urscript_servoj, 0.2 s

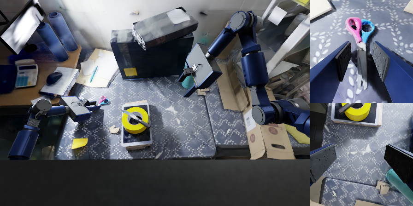R joints -44 90 80 -75 33 117 -78, 530 -131 261, -7 37 -92, 98 19 1, 81. L joints -94 -83 86 -83 -46 58 63, 582 351 21, 55 -49 -68, -70 -72 -4, 34. Torso joints 571. Base. Head 0 57. Camera 120 2 776, 54 0 -84, 0 -100 0
servoj([-0.7689, 1.5699, 1.4010, -1.3010, 0.5822, 2.0437, -1.3619]) # right
rq_move(15) # right
servoj([-1.6336, -1.4566, 1.4984, -1.4506, -0.7958, 1.0079, 1.0984]) # left
rq_move(154) # left
set_torso([0.571])
set_base([0.000, 0.000, 0.0000])
set_head([0.0003, 0.9961])

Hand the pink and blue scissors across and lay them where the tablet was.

rq_move(13) # right
servoj([-1.6263, -1.4566, 1.4984, -1.4903, -0.7777, 1.0338, 1.0640]) # left
rq_move(156) # left
set_base([0.000, 0.000, -0.0001])
set_head([0.0000, 0.9942])
